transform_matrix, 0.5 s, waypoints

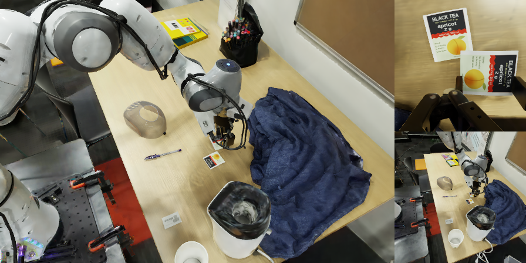R 653 57 43, 0 -2 -100, 15 99 -2, 64. Camera 261 -475 904, 30 55 -78, 88 -47 0
matrix: -0.988 0.151 0.004 0.653 0.151 0.988 -0.023 0.057 -0.007 -0.022 -1.000 0.043; gripper: 0.064

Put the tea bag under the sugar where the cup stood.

matrix: -1.000 -0.003 -0.003 0.685 -0.003 1.000 -0.004 0.079 0.003 -0.004 -1.000 0.025; gripper: 0.053
